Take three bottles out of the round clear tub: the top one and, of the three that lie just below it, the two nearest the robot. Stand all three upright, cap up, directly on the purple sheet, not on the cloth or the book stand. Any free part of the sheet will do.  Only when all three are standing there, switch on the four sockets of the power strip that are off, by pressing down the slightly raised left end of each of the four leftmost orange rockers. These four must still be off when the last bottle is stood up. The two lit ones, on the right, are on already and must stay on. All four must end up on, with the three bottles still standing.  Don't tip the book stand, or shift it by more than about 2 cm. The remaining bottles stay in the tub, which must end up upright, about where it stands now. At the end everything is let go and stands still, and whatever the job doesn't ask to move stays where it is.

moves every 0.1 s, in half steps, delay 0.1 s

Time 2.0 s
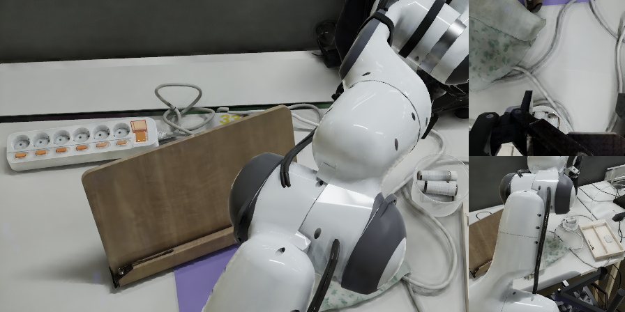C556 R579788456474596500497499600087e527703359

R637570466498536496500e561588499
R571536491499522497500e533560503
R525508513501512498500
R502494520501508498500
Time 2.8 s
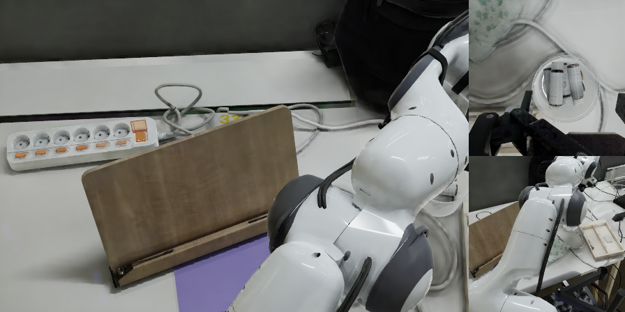C556 R600799450476597504516500599087e537715359

hold
hold
hold
hold
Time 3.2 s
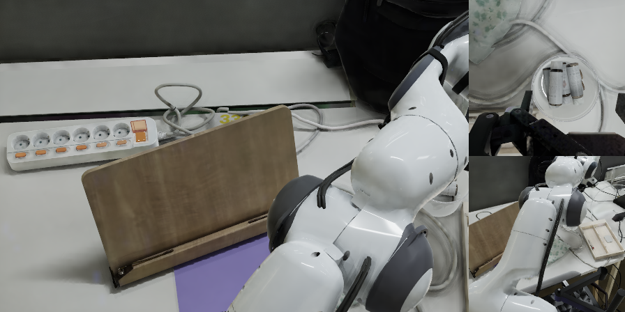C556 R601799450476597504517500598087e537715359

hold
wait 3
R498504496497498493460
R498510496496498488460
R498520496491498472460
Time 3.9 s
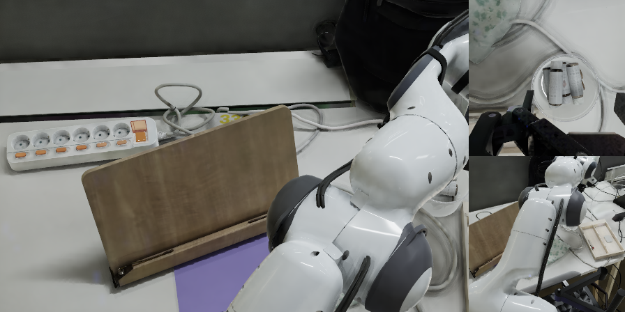C556 R601799450477597504517500599080e536715360

R497530493490500459460
R490532485486498450466
R484528476485498447476
R481524470485498447486
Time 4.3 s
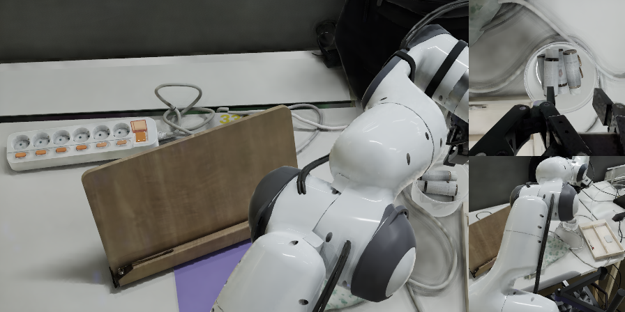C556 R602805453496600500518501598041e529712363

R481522465485498447495
R483524462487498448500
R482526464487498448500
R483530466487496452500
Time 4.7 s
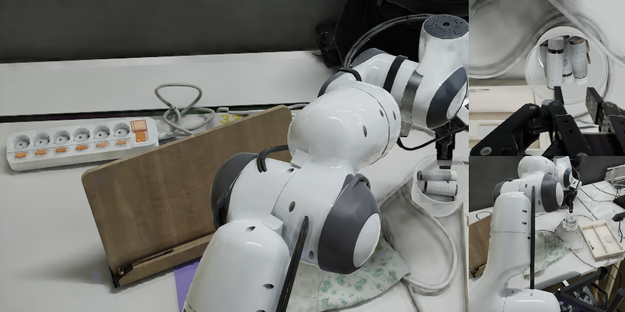C556 R602809452524597492519504598031e518707367

R481536470489496456500
R484542476492494467500
R491552480494494478500
R497560486498494487500
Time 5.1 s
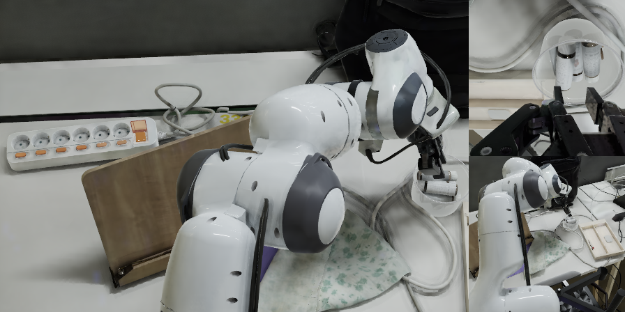C556 R600814449543589486521506598031e508707370

R502564489500494493500
R502558492500494496500
R500550493499494497500
R497540498501494498500
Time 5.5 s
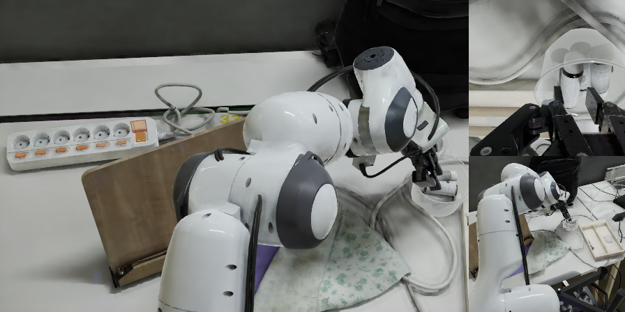C556 R600822448547587485521506598031e507710372

R497532501501494498500
R496522502501494498500
R496514502500492500500
R498510503500492500500
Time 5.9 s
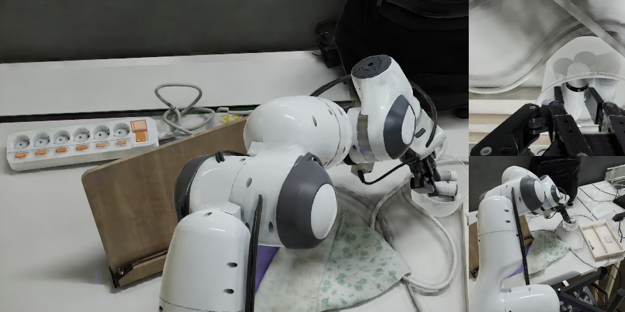C556 R600826447547587485522506597031e507712373

R497508505500492500500
R497508505500492500500
R496508502500492500500
R496510502500494500468
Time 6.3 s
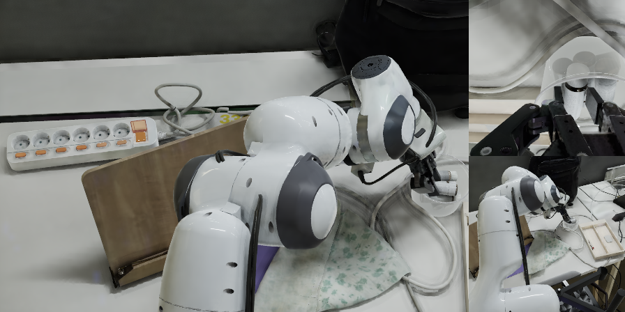C556 R600826447547587485521506598031e507713373

R494510499500496500468
R494508499501498503472
R495506497501500503477
R496496495501500503477
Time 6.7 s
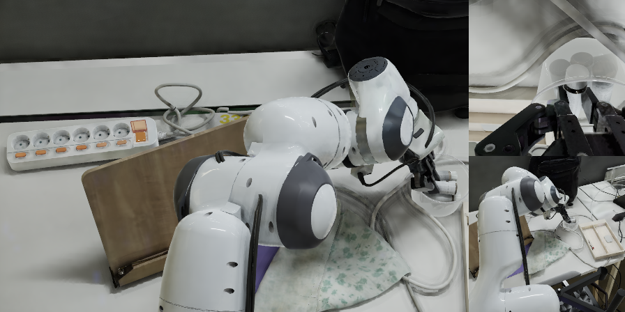C556 R600827448549586486518506598022e507713373

R494486494501500503477
R496466495
R496446495
R495428497
R494416494
R492426490
